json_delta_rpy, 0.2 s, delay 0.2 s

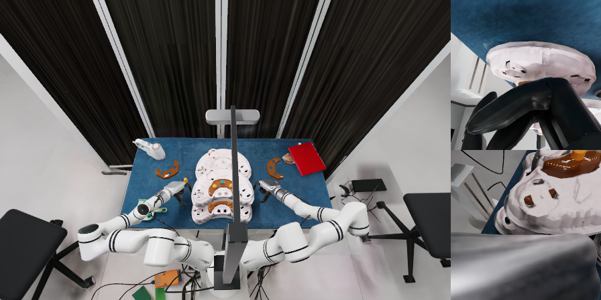R 335 -171 106, -27 63 -72, 94 34 -6, 74, tips -19 82 133, -29 142 144, -35 81 101, -52 80 94, -58 82 63. L 318 206 104, -24 -65 -72, 96 -27 -7, 72, tips 12 79 137, 23 137 149, 29 81 93, 42 77 76, 60 72 74. Camera -174 23 1278, 56 -1 -83, 1 -100 2

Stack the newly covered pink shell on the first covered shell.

{"right": {"position": {"x": -20.4, "y": 0.3, "z": -8.9}, "rotation": {"roll": 0.0, "pitch": 0.0, "yaw": -0.3}, "grip": 0.79}, "left": {"position": {"x": -19.0, "y": 0.3, "z": -9.5}, "rotation": {"roll": -0.1, "pitch": -0.2, "yaw": 0.0}, "grip": 0.81}}
